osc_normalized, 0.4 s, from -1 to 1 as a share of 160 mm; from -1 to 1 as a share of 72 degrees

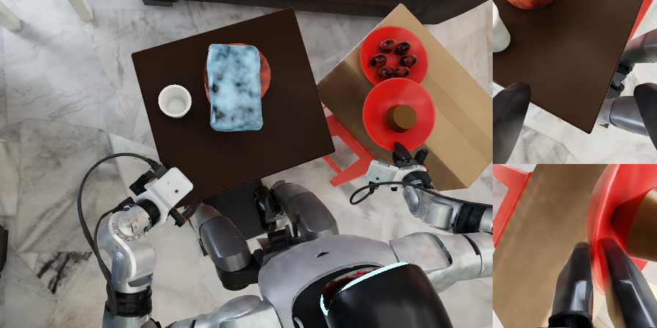R 148 -320 796, 65 -31 -70, 66 -23 72, 7. L 232 164 878, 25 -59 -76, -92 -39 0, 78. Camera 206 142 1615, 3 -15 -99, -34 -93 13

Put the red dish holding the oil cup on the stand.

[0.089, 0.362, 0.052, 0.001, -0.003, 0.306, 1.00, 0.000, 0.000, 0.000, 0.000, 0.000, 0.000, -1.00]
